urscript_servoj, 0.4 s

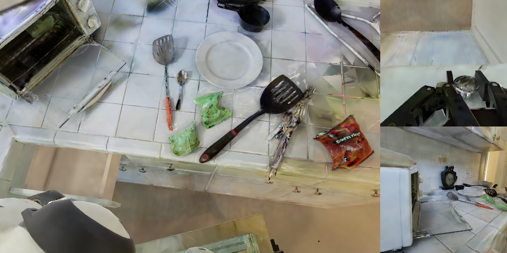R joints 42 11 4 -152 -54 161 119, 291 304 -145, 23 -9 -97, 36 93 0, 33. Camera 150 -62 755, 33 -8 -94, -23 -97 0
servoj([0.7284, 0.1880, 0.0647, -2.6451, -0.9343, 2.8098, 2.0752])
rq_move(159)

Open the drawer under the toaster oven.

servoj([0.7525, 0.1558, 0.1372, -2.6939, -0.8149, 2.8159, 2.0495])
rq_move(255)
